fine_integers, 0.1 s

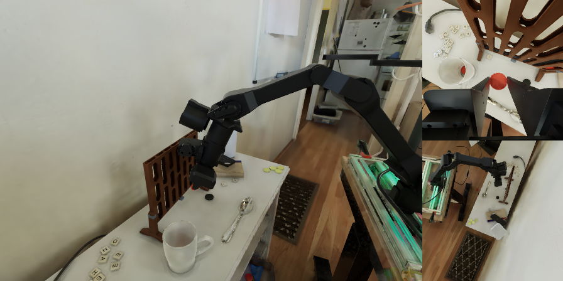R 532 131 160, 36 13 -92, 28 -96 -2, 28. Camera 330 565 502, 32 -86 -41, -94 -35 1
53200,13147,16033,-29804,-4219,-5841,2848

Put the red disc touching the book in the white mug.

51839,22204,15060,-29478,-6068,-5385,2224
